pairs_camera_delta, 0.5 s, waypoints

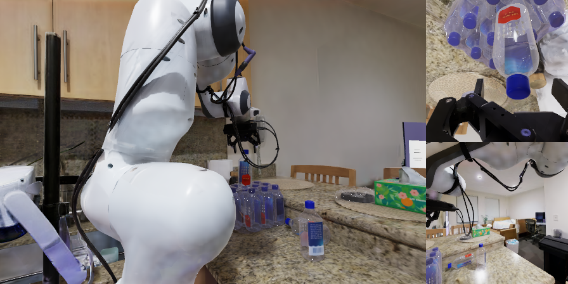R 152 48 965, 19 88 45, -95 4 32, 87. Camera 367, -3 -100 3

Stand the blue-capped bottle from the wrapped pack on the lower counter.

position x=-2 y=-3 z=-3 rotation rx=+0.3 ry=+0.2 rz=-0.4 grip=-1
